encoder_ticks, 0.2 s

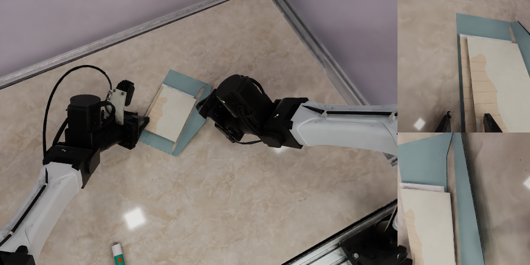R joints 29 109 62 -2 4 84, 421 -178 55, 60 25 -76, -62 -46 -64, 70. L joints -33 150 115 -9 25 2, 500 -21 22, 32 -72 -62, -78 -57 26, 32. Camera 147 1 766, 32 -17 -93, -45 -90 1
2383,3288,2753,2028,2094,3005,70,1670,3750,3358,1950,2329,2068,32

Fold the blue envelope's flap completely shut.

2384,3293,2753,2026,2091,3003,70,1668,3748,3352,1957,2329,2066,31
